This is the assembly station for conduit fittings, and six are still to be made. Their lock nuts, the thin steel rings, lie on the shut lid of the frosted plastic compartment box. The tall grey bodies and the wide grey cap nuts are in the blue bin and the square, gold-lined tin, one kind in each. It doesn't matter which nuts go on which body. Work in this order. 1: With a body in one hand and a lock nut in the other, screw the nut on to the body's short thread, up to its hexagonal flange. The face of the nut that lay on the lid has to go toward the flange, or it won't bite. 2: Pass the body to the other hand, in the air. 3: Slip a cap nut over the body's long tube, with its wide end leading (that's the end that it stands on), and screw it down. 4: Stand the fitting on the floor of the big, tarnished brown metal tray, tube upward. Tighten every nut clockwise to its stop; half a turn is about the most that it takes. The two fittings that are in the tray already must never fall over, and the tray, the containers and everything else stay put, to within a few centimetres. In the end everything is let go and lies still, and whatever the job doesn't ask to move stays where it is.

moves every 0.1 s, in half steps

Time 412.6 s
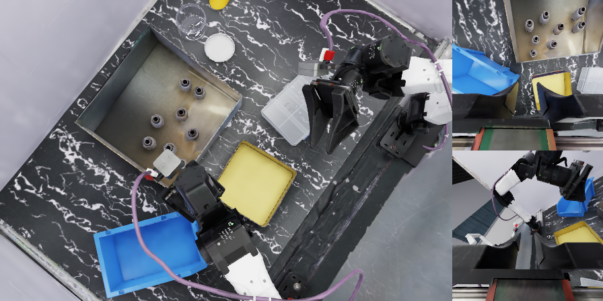C582 R548677275445487418433566534036 L485711258457581540568499574046

L495498507
L497496503
hold
hold
hold
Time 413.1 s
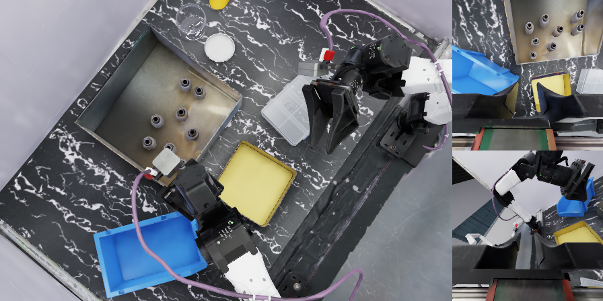C582 R548677275445487418433566534036 L484711259456580541567499574046

hold
hold
hold
hold
hold
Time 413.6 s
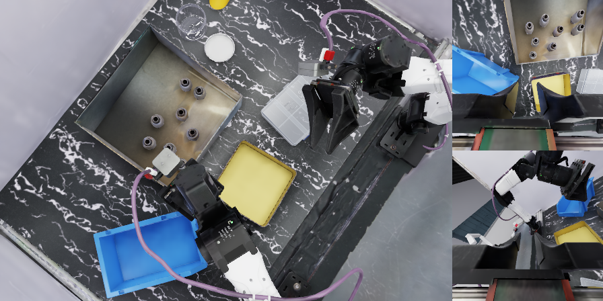C582 R548677275445487418433566534036 L484711259456580541567499574046

hold
hold
hold
hold
hold
